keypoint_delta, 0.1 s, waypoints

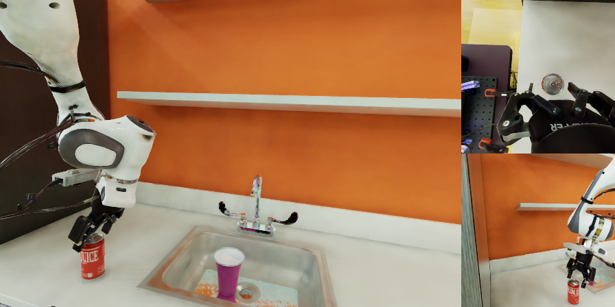R -346 332 552, -42 91 8, 20 1 98, 88. Camera 548, 1 15 99, 100 -5 0

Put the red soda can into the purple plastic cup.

R500505505502502499500501499
